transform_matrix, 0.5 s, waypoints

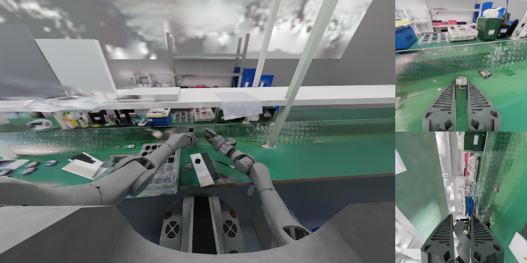R 430 -41 173, 85 53 1, 0 0 -100, 53. L 545 44 18, 78 -14 -61, -18 -98 0, 34. Base. Camera -239 23 594, 86 -1 -52, -1 -100 -1
right matrix: 0.531 0.005 0.847 0.430 -0.847 0.003 0.531 -0.041 0.000 -1.000 0.006 0.173; gripper: 0.053
left matrix: 0.596 -0.181 0.782 0.545 -0.109 -0.983 -0.145 0.044 0.795 0.001 -0.606 0.018; gripper: 0.034
base: 0.000 0.000 0.000

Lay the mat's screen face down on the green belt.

right matrix: 0.531 0.003 0.847 0.429 -0.847 0.002 0.531 -0.044 0.000 -1.000 0.004 0.172; gripper: 0.054
left matrix: 0.594 -0.183 0.784 0.545 -0.112 -0.983 -0.145 0.043 0.797 -0.002 -0.604 0.018; gripper: 0.028
